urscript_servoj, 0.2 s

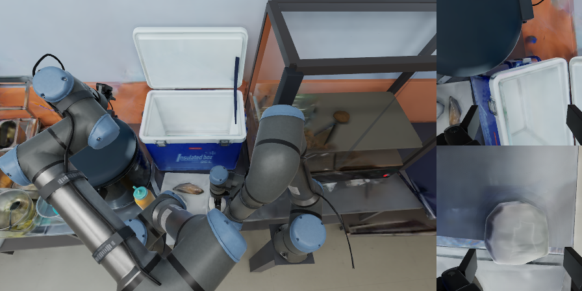R joints -18 -118 -143 -9 90 162, 236 -1 83, 0 0 -100, -100 0 0, 87. L joints -45 -53 -110 -84 72 -41, 369 371 619, 49 4 -87, 87 -16 48, 88. Camera -164 24 1234, 54 -3 -84, -3 -100 2
servoj([-0.3109, -2.0528, -2.4976, -0.1620, 1.5644, 2.8223]) # right
rq_move(1) # right
servoj([-0.7858, -0.9183, -1.9257, -1.4662, 1.2558, -0.7146]) # left
rq_move(0) # left

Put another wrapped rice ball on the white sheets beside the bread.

servoj([-0.3123, -2.1176, -2.4983, -0.0968, 1.5642, 2.8208]) # right
rq_move(22) # right
